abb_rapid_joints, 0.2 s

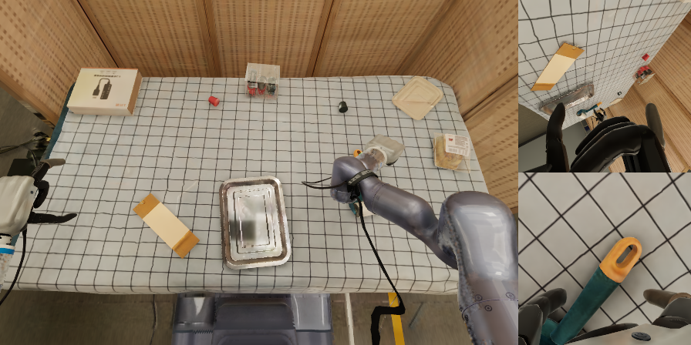R joints 62 -105 35 -48 17 73 -74, 502 -319 44, 6 7 -100, 78 -62 1, 71, tips -6 83 131, -15 140 142, -25 79 102, -36 78 79, -53 79 71. L joints -5 -65 -4 -93 84 86 6, 319 424 199, 47 -66 -58, 86 19 48, 101, tips 44 65 135, 55 155 135, 54 77 86, 61 79 67, 72 81 52. Camera 153 11 732, 40 0 -92, 4 -100 2
T_ROB_R: MoveAbsJ [62.0,-105.2,34.8,-48.5,17.4,72.6,-74.2], vmax, fine, tool0;
T_ROB_R: g_MoveTo 71.4;
T_ROB_R: Set_thumb [-5.6,83.5,130.8];
T_ROB_R: Set_index [-14.7,140.2,142.0];
T_ROB_R: Set_middle [-25.4,78.7,102.2];
T_ROB_R: Set_ring [-36.2,78.3,78.6];
T_ROB_R: Set_little [-52.6,78.7,71.1];
T_ROB_L: MoveAbsJ [-5.1,-64.7,-4.1,-92.8,83.7,86.5,6.1], vmax, fine, tool0;
T_ROB_L: g_MoveTo 101.0;
T_ROB_L: Set_thumb [44.5,65.5,135.3];
T_ROB_L: Set_index [55.3,155.2,135.5];
T_ROB_L: Set_middle [53.7,76.6,85.9];
T_ROB_L: Set_ring [60.8,79.1,67.3];
T_ROB_L: Set_little [71.6,81.3,51.9];

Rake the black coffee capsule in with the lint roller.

T_ROB_R: MoveAbsJ [62.0,-105.3,34.7,-48.7,17.3,72.7,-74.0], vmax, fine, tool0;
T_ROB_R: g_MoveTo 77.8;
T_ROB_R: Set_thumb [-5.5,84.0,130.3];
T_ROB_R: Set_index [-14.8,139.5,142.0];
